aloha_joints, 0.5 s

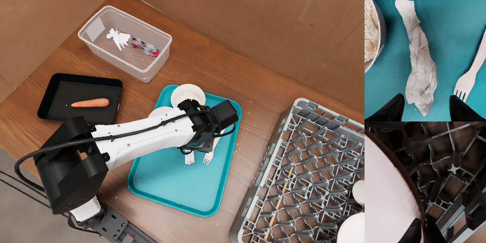R joints -48 95 75 -70 -15 12, 232 -446 150, 21 13 -97, -84 -48 -25, 3. L joints -25 105 73 -53 -8 -50, 326 115 90, 14 8 -99, 42 -91 -1, 37. Camera 133 27 773, 31 21 -93, 55 -84 -1
[-0.434, 1.827, 1.277, -0.923, -0.141, -0.872, 0.42, -0.830, 1.650, 1.306, -1.217, -0.253, 0.204, 0.04]

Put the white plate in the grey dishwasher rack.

[-0.434, 1.827, 1.277, -0.923, -0.141, -0.872, 0.43, -0.840, 1.674, 1.315, -1.220, -0.278, 0.194, 0.00]
